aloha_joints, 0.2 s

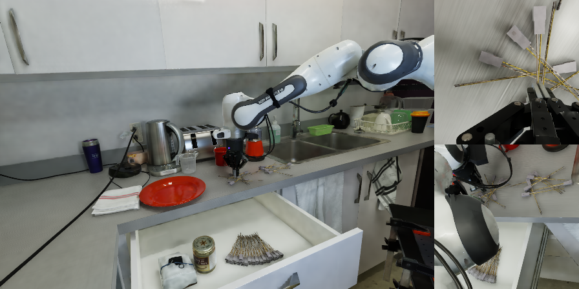R joints -14 47 15 -72 -12 120 -78, 750 -51 31, 1 0 -100, -98 17 -1, 2. Camera 368 707 383, 51 -83 -24, -86 -51 -7
[-0.247, 0.827, 0.256, -1.263, -0.214, 2.087, -1.359, 0.02]

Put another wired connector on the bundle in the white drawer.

[-0.252, 0.778, 0.264, -1.251, -0.201, 2.016, -1.367, 0.00]
